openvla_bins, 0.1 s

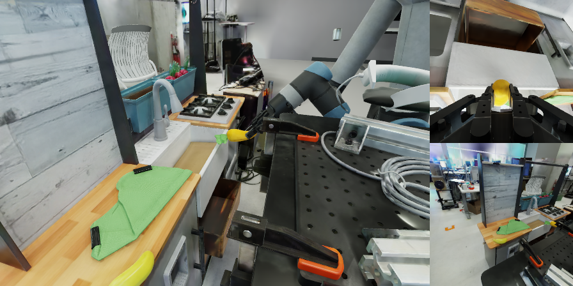R 122 -38 789, -72 64 27, 0 39 -92, 20. Camera 752, 0 -87 -49

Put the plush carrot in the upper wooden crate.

129 147 138 122 138 128 0
